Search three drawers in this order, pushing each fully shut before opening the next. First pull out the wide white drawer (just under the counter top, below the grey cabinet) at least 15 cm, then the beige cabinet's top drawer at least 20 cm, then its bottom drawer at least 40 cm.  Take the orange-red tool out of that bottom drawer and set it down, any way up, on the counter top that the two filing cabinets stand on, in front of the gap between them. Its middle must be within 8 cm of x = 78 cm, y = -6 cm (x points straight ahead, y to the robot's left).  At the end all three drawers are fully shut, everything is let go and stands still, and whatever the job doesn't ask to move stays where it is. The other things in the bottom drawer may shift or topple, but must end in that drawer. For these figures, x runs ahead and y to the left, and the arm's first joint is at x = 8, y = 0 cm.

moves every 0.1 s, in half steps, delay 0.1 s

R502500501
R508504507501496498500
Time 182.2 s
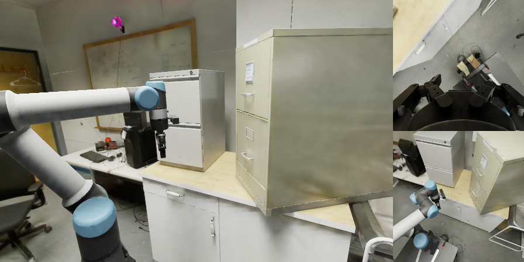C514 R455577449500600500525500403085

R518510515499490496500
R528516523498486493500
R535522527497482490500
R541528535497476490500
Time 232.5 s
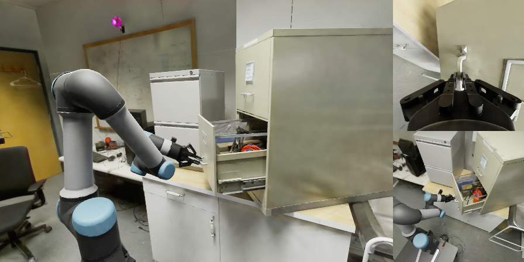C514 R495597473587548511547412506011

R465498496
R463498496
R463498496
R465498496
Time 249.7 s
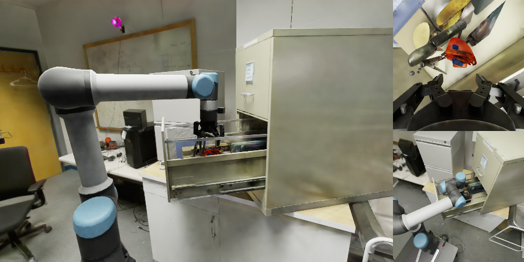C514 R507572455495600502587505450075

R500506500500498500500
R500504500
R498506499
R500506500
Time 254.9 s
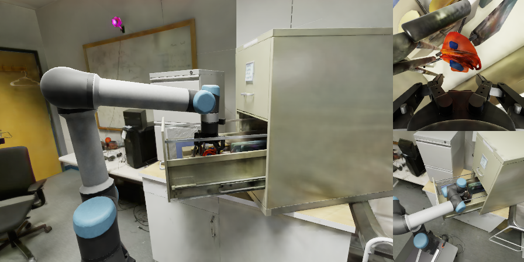C514 R507584454494600504588508453075

R498506499503502499500
R500506500
R501506498
R501504498
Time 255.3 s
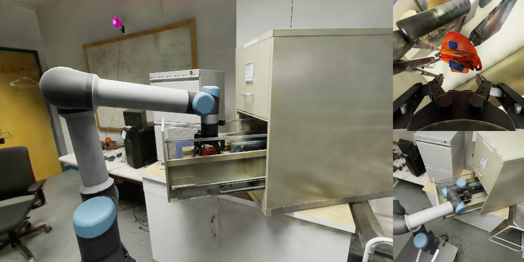C514 R507585454494600505588508452075

R501506498
R500504500
R500506500502502501500
R500506500
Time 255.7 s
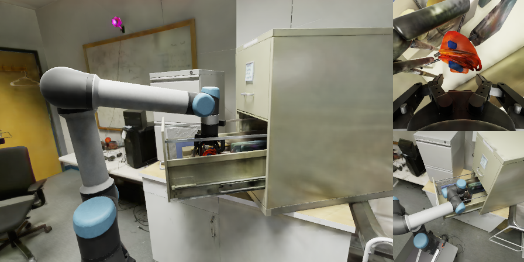C514 R507586454494600506587508452075

R500506500
R500506500501502498500
R500508500
R500506500
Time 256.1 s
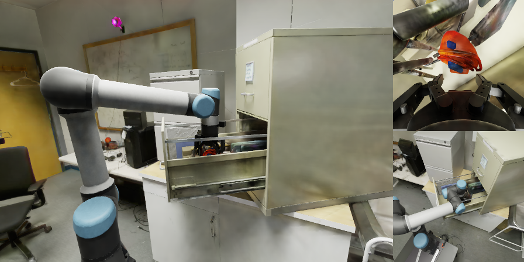C514 R507587454495600506587508451075

R500504500
R498506499503502499500
R498506499
R500506500
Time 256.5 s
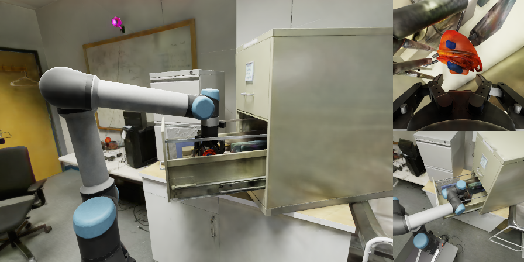C514 R507588454495600508586508450075

R500504500
R500506500503502499500
R500506500
R500506500
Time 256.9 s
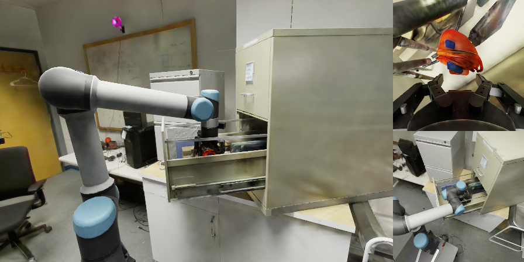C514 R507589454496600509586508450075

R500504500
R500506500501502498500
R500506500
R500506500
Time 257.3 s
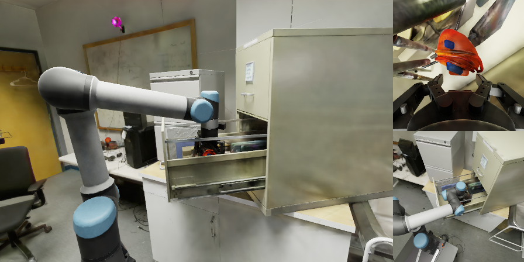C514 R507590454497600509586507449075

R500504500502502501500
R500504500
R500506500503502499500
R500506500
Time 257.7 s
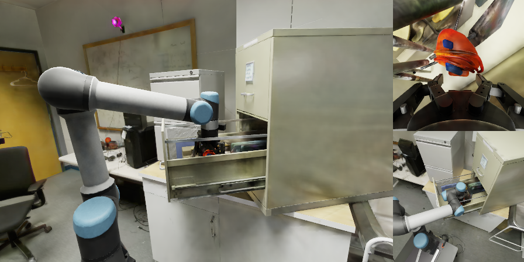C514 R507591454497599510585508448075

R500506500
R500504500503502499500
R499506502
R499506502
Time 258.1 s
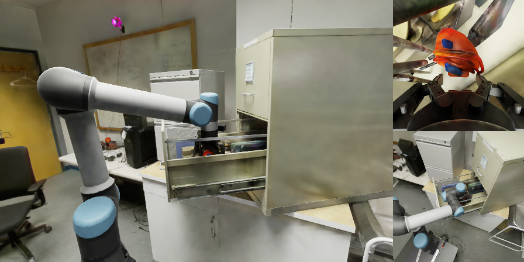C514 R507592455498599511585508448075

R500504500501502498500
R500504500
R500506500503502497500
R501506503
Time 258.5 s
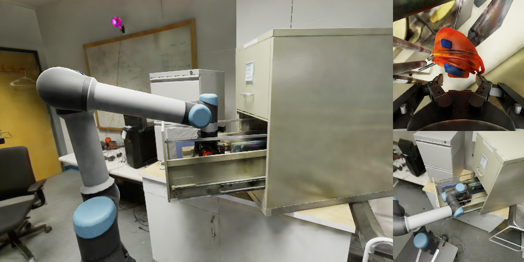C514 R507593455499599512584507447075

R499506502
R499504502
R500504500501500498500
R501504503501502496500
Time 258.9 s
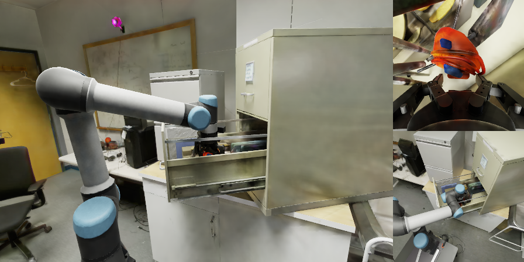C514 R507594455500599513584507447075

R499506502
R499504502
R499504502503500499500
R499504502
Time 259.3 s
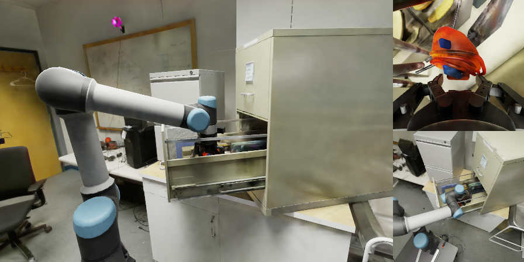C514 R508595455501599514584506446075

R499504502503502497500
R500504500
R500504500
R500504500
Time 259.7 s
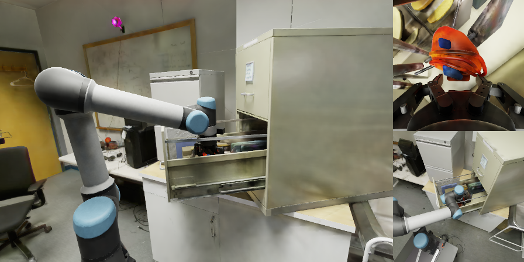C514 R508596455503599515584506445075

R499502502503500499500
R501504503
R501504503503502497500
R500506500
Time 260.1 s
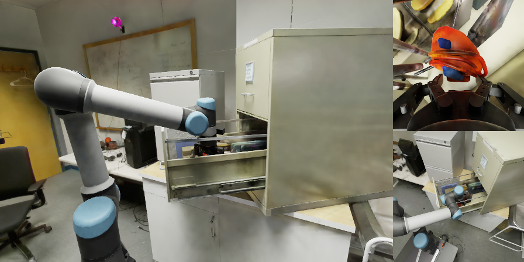C514 R508596456503599516583506445075

R500506500
hold
R499502502
R499504502501500498500
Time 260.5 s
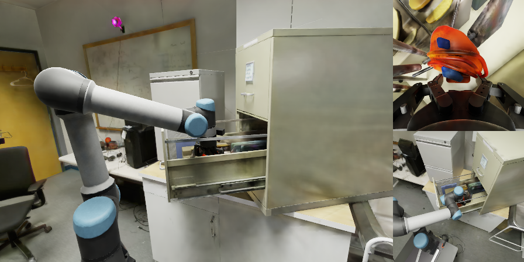C514 R508597456504599517583506445075

R499504502
hold
hold
hold
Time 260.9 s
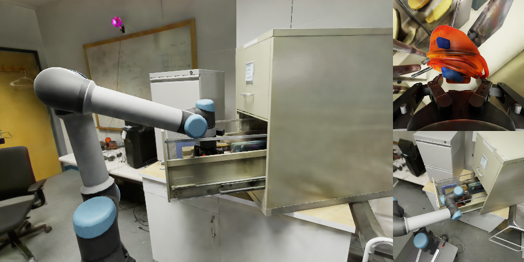C514 R508598456505598517583505445075

hold
R500500500501500498492
R500500500501500498492
R500500500500500500493
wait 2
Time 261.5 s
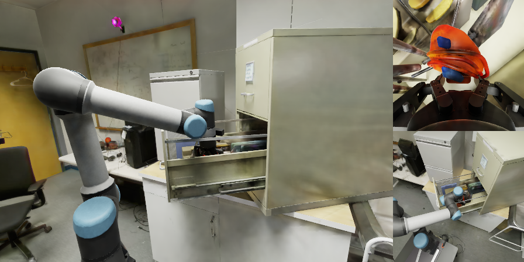C514 R508598456505598517583505445068

hold
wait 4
R500500500500500500494
R500500500500500500494
R500500500500500500495
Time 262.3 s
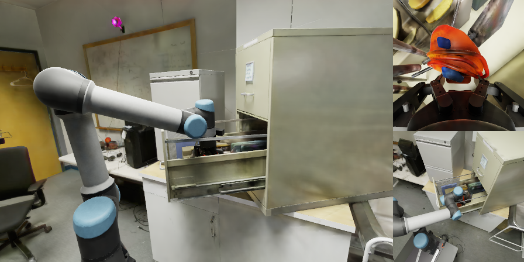C514 R508598456505598517583505445062

hold
hold
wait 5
R500500500500500500460
R500500500500500500460
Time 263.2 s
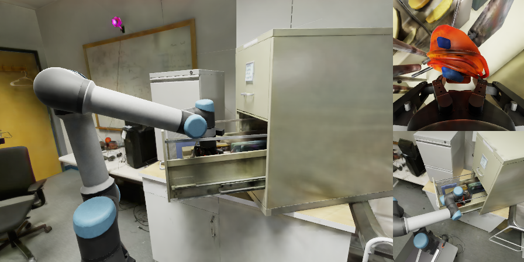C514 R508598456505598517583505445061

R500500500500500500460
R500500500500500500460
R500500500500500500460
R500500500500500500460
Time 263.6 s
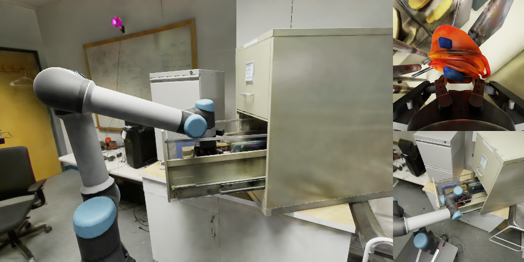C514 R508597456505598517583505445054

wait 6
R501496498500498500490
R501494496498496499490
R502488494496490501490
R503482492492488499490
R504474489489482500490
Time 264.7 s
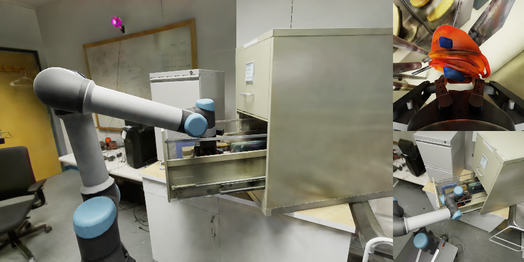C514 R508596455504599515586504449054

R507470487487480500490
R507466486488474498490
R507464486488474498490
R507462486489470496490
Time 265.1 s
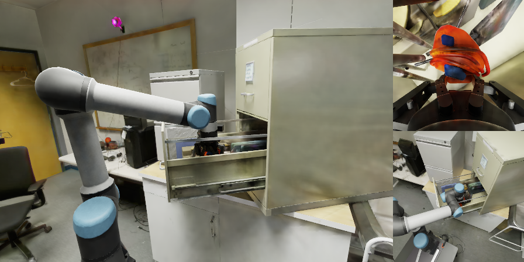C514 R508591453502600507592501461053

R510456484491468497490
R510456484491464495490
R509452482493462495490
R509450482493462495490
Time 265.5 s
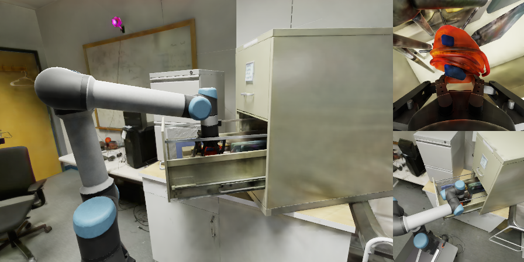C514 R510585450502600502598498482053

R509448482495462496490
R510446484498466495490
R509446486499466496490
R508444488501470496490
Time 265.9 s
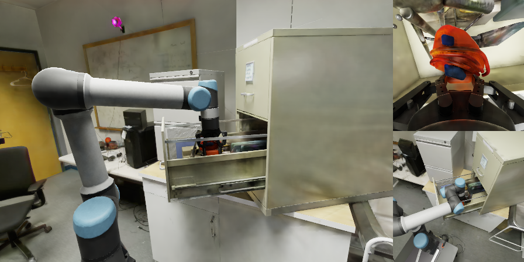C514 R511577447504600500600496505053

R508442490501470498490
R507438492503474499490
R508436494503476499490
R507432498502480501490
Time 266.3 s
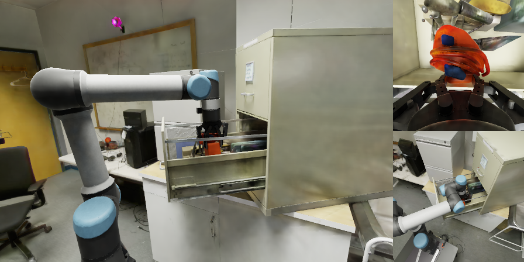C514 R512567446503600502597497522053

R506428500502482501490
R507420505503486503490
R506416506504490501490
R502400507502494501490
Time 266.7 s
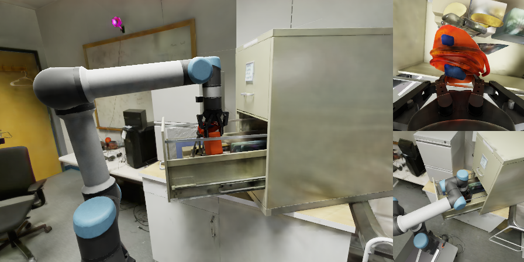C514 R513554446501600503595498531053

R494390504
R478386507500496500490
R463390510498494499490
R443400516498490499490
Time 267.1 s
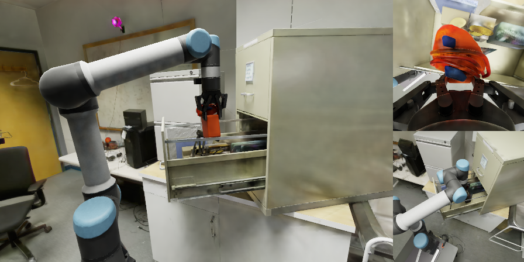C514 R509535448500600503594499534053

R434406519496488499490
R424412522498488499490
R422410521496488499490
R432424518498490499490
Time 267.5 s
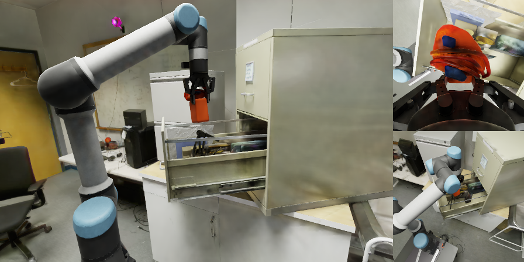C514 R496519451499600501591500541053

R444436514496490499490
R469466508
R488484504
hold
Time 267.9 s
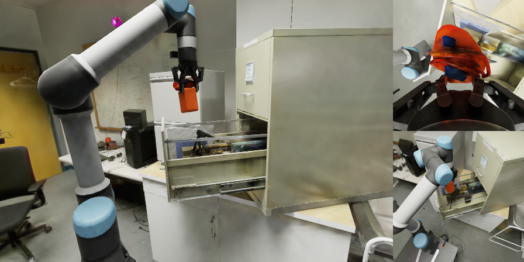C514 R489511453499600499590501545053

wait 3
R492498512
R465502545
R426508590500496500490
R383514626500492500490
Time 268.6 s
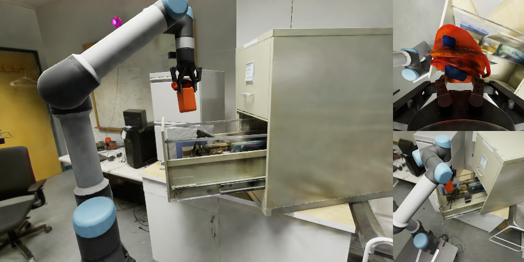C514 R483511461500600499589500545053

R348518644500490500490
R319520640502490501490
R308522623502490501490
R313520597500492500490
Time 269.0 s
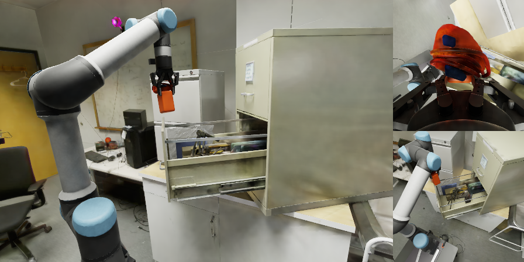C514 R452514486500600500586500551053

R342518569500494500490
R395512539
R454506516
R490502505
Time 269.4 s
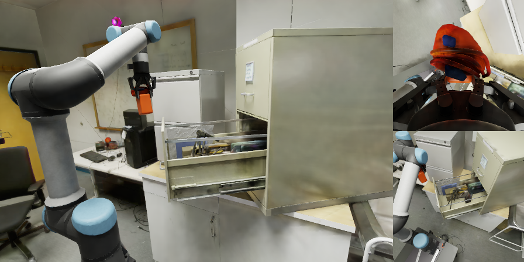C514 R430517495500600500585500553053

hold
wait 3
R501510503
R506532508
R507564515
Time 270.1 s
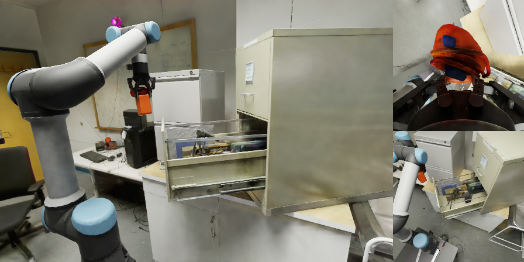C514 R431519496500600500585500553053

R509594518
R507620515
R506638508
R502650501
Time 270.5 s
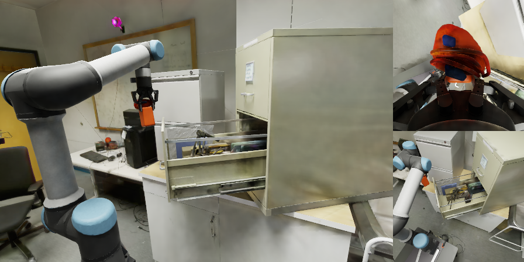C514 R433540499500600500585500553053

R497652490
R491644482
R489626477
R489598477
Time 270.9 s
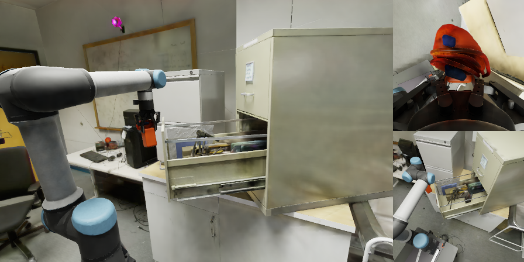C514 R432567497500600500585500553053

R491560484
R494524492
R499502497
R499498497
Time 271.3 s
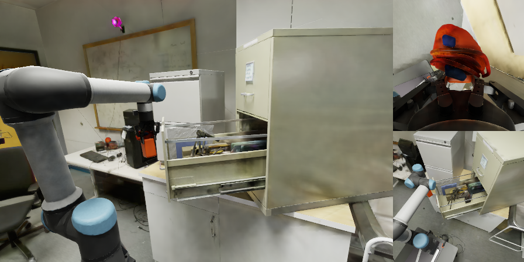C514 R431575495500600500585500553053

R499498497
R499498497
R499496497
hold
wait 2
